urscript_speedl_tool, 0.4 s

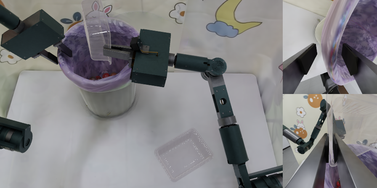R -84 545 442, -99 -7 13, 13 9 99, 6. L -248 665 517, 47 88 7, 87 -48 15, 48. Camera 942, 0 87 50, 100 0 0

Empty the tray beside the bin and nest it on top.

speedl(in_tool([0.012, -0.098, -0.046, -0.43, -1.38, -0.33]), a=5) # right
rq_move(245) # right
speedl(in_tool([0.000, -0.009, -0.133, 0.05, 0.01, 0.00]), a=5) # left
rq_move(46) # left
